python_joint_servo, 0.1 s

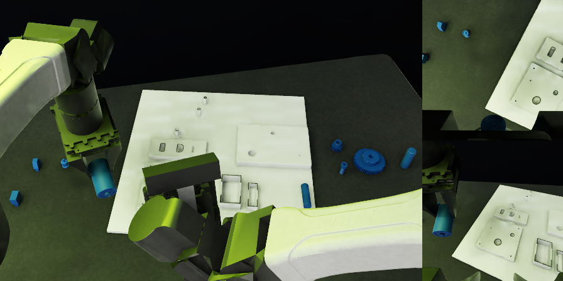R joints 66 77 42 -6 52 35, 240 -5 127, 91 10 -41, 11 -99 -1, 46. L joints -21 110 100 -70 -6 -32, 340 112 140, 20 4 -98, 20 -98 0, 29. Camera -131 12 717, 65 -12 -75, -19 -98 0
right.servo_j([1.146, 1.349, 0.728, -0.096, 0.906, 0.611])
right.gripper.move(0.046)
left.servo_j([-0.372, 1.912, 1.739, -1.223, -0.113, -0.561])
left.gripper.move(0.029)

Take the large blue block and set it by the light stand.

right.servo_j([1.070, 1.251, 0.620, -0.126, 0.874, 0.630])
right.gripper.move(0.047)
left.servo_j([-0.294, 1.974, 1.784, -1.223, -0.077, -0.414])
left.gripper.move(0.000)
